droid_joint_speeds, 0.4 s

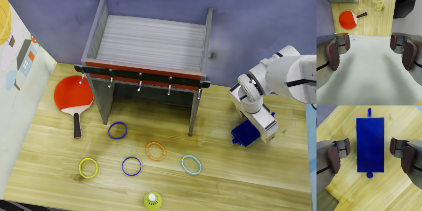R joints 16 109 84 72 -20 25 82, 562 -315 68, 26 -28 -93, -75 -66 -1, 101. L joints 143 -53 4 62 -111 -120 -122, 427 433 514, -1 -3 -100, -100 0 0, 102. Camera 61 -51 1092, 45 7 -89, 15 -99 0

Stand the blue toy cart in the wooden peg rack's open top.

[-0.13, -0.07, 0.06, -0.13, -0.22, 0.04, 0.15, 0.00, 0.00, 0.00, 0.00, 0.00, 0.00, 0.00, 0.00, 0.00]
